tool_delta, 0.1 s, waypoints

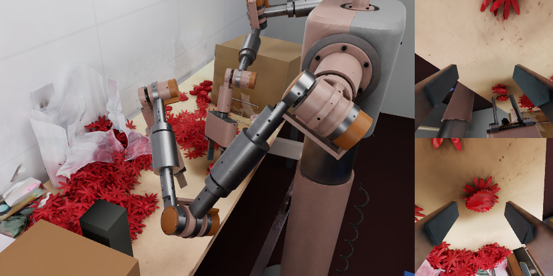R 29 724 1013, -13 97 -23, 49 -13 -86, 64. L -91 677 868, 23 97 12, -49 1 87, 78. Camera 775, 0 53 85, 100 0 0

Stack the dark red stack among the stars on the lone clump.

R498503493501500500499 L500500500500499500501
